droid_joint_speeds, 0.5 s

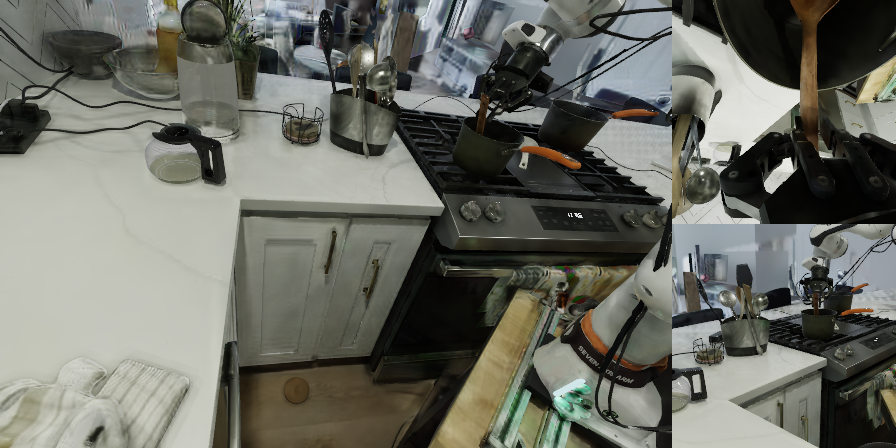R joints -17 8 -30 -101 33 83 -134, 444 -257 197, 10 60 -79, -99 16 0, 22. Camera 222 624 444, 44 -64 -63, -74 -66 16

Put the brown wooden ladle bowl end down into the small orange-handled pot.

[0.00, 0.00, 0.00, 0.00, 0.00, 0.00, 0.00, 1.00]
